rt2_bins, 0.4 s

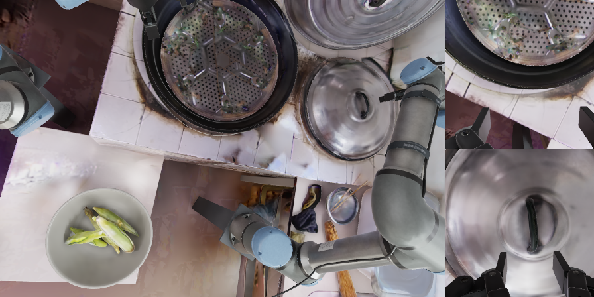R 689 -599 233, 3 0 -100, 69 -73 2, 49. L 320 203 291, 13 -15 -98, -66 -75 3, 88. Camera -23 27 1030, 22 -23 -95, 52 -79 31

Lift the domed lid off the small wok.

0 137 126 122 127 133 133 115 63 74 93 120 142 84 0
